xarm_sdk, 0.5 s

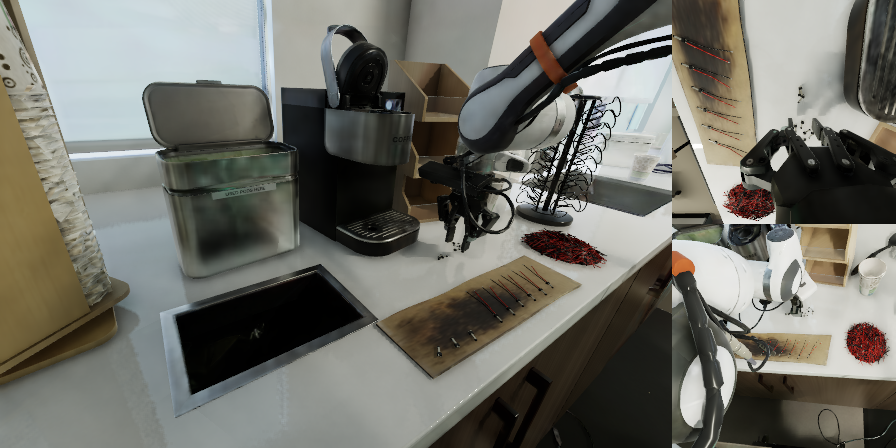R 584 -81 29, -1 -1 -100, 100 -5 -1, 39. Camera 262 484 331, 74 -53 -42, -56 -83 4
arm.set_servo_cartesian([584.3, -81.2, 28.6, -179.6, 0.4, 87.3])
arm.set_gripper_position(377)

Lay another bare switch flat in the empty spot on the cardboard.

arm.set_servo_cartesian([587.1, -80.7, 26.4, -180.1, -0.1, 87.8])
arm.set_gripper_position(379)
